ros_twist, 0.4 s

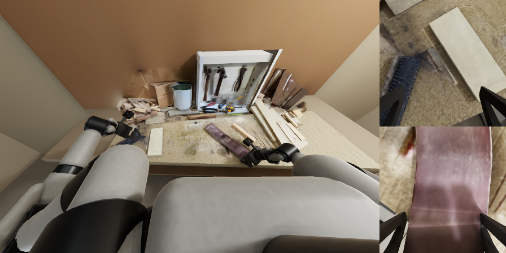R 387 -289 27, 34 25 -91, 57 -82 -1, 85. L 487 409 156, 49 -22 -84, -42 -91 -1, 89. Base. Camera 63 63 646, 70 0 -72, 0 -100 -1

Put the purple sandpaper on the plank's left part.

right_twist: {linear: {x: -0.001, y: -0.003, z: 0.057}, angular: {x: -0.01, y: 0.00, z: 0.00}}
right_gripper: {position: 0.080}
left_twist: {linear: {x: 0.000, y: 0.000, z: 0.000}, angular: {x: 0.00, y: 0.00, z: 0.00}}
left_gripper: {position: 0.089}
cmd_vel: {linear: {x: 0.000, y: 0.000}, angular: {z: 0.000}}
